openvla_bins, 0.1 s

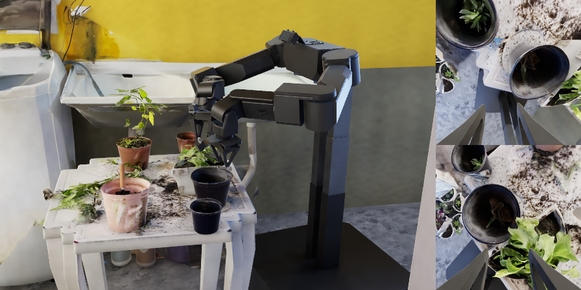R -47 -23 1787, -9 99 -9, -87 -3 48, 48. L 18 50 1636, -1 87 50, -58 -41 70, 38. Camera 805, 0 -94 -34

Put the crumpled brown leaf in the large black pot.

129 128 128 128 128 128 122 128 128 128 128 128 128 103
